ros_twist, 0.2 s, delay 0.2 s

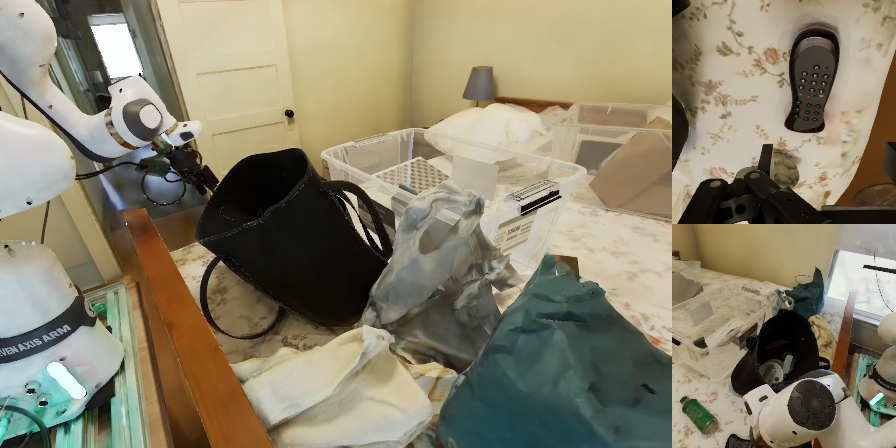R 354 414 153, 38 -1 -93, -32 94 -14, 79. Camera 193 -550 544, 45 75 -49, 84 -53 -5

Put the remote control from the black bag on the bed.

twist: {linear: {x: 0.000, y: 0.000, z: 0.000}, angular: {x: 0.01, y: 0.02, z: -0.01}}
gripper: {position: 0.078}
